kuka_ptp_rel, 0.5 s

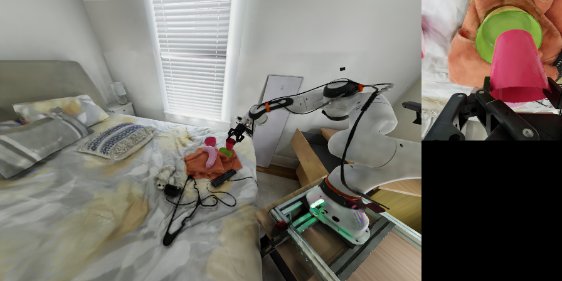R joints -52 67 59 -106 -21 138 -93, 612 154 135, -7 65 -75, -99 -15 -4, 72. Camera -56 649 693, 75 -36 -56, -41 -91 3

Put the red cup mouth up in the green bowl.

PTP_REL {A1 -0.31, A2 3.91, A3 0.71, A4 1.27, A5 1.39, A6 -0.44, A7 -2.22}
GRIP(32.5)
